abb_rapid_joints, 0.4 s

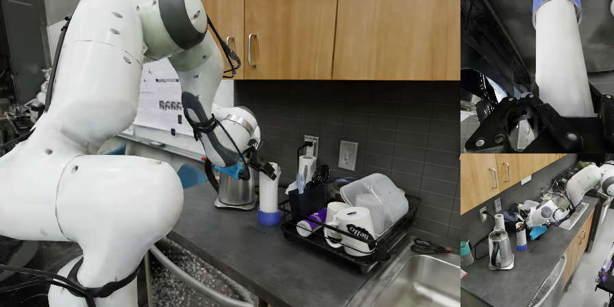R joints 45 30 -24 -109 -68 163 101, 682 270 177, 69 -17 -71, 21 98 -2, 60. Camera -99 -395 520, 65 72 -25, 74 -67 -1
MoveAbsJ [45.2,30.0,-23.9,-109.1,-68.3,162.7,101.4], vmax, fine, tool0;
g_MoveTo 60.3;

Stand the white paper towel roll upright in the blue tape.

MoveAbsJ [44.9,29.5,-23.6,-110.7,-68.2,165.1,102.1], vmax, fine, tool0;
g_MoveTo 19.9;
